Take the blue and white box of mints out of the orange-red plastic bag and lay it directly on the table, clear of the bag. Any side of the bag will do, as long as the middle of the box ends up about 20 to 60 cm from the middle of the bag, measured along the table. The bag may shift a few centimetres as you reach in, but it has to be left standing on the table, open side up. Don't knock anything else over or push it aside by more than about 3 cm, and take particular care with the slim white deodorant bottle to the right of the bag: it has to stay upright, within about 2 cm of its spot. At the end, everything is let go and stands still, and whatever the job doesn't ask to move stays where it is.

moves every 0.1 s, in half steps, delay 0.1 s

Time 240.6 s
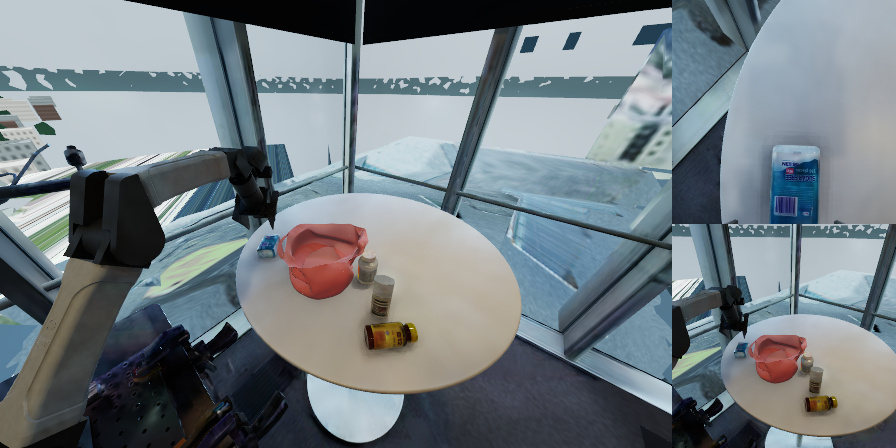C532 R439596395497586550600502502074

done
